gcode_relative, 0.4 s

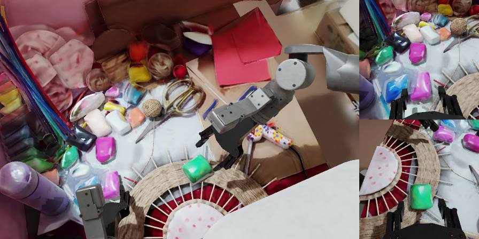R 305 -60 82, -17 72 -67, 97 23 0, 61. L 310 180 56, 80 -17 -57, -16 -98 6, 55. Camera 116 85 832, 36 -14 -92, -36 -93 0

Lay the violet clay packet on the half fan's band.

T1 G91 G1 X18.3 Y11.4 Z-1.6 A-2.9 B-0.6 C-0.5 S51.1
T2 G91 G1 X3.8 Y-2.0 Z-18.9 A-0.1 B0.0 C-0.9 S54.8
